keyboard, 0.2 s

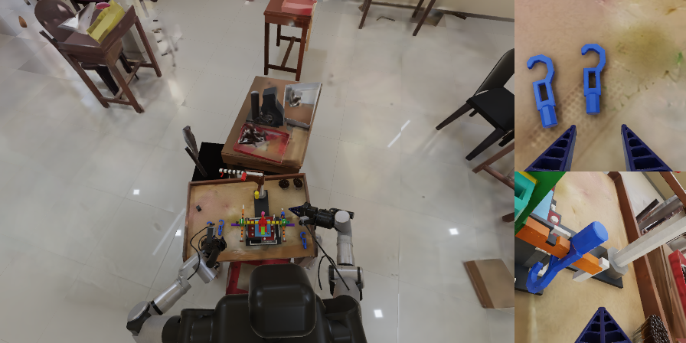R 153 1228 468, -86 36 36, 1 -69 72, 0. L -230 1276 333, 7 74 67, 100 -4 -6, 40. Camera 1338, -2 87 50, 100 2 0

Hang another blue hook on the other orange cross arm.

L> a2 f3 s1 q1 j1
